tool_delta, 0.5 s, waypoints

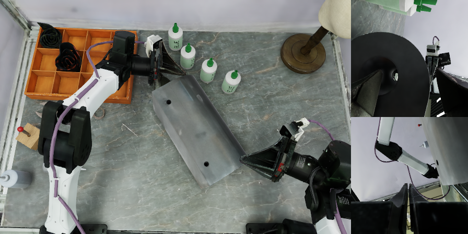R 174 642 90, -88 17 44, 4 96 -29, 0. L 6 749 349, 98 22 -1, 22 -96 16, 84. Camera 866, 0 96 29, 100 0 0

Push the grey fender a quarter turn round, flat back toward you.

R500500500500500500500 L497504512500501503501
